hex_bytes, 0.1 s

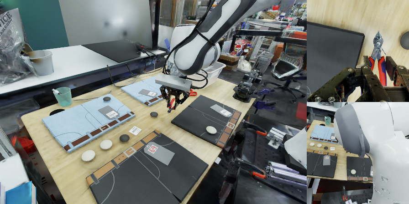R 119 403 573, 1 100 -1, -90 1 43, 31. Camera 481, 4 56 83, 100 -7 0

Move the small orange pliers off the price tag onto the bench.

75C84781C8008008B0FFF
